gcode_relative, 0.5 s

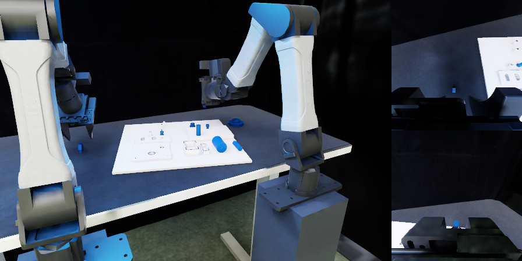R 489 -253 99, 96 -19 -21, -19 -98 -2, 9. L 436 198 59, 57 -19 -80, -31 -95 1, 61. Camera -364 195 344, 85 -40 -35, -43 -90 -1

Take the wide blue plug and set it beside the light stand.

T1 G91 G1 X-33.6 Y49.4 Z-0.7 A0.1 B0.2 C3.7 S0.0
T2 G91 G1 X-27.9 Y-30.5 Z18.4 A0.9 B6.4 C8.1 S60.3
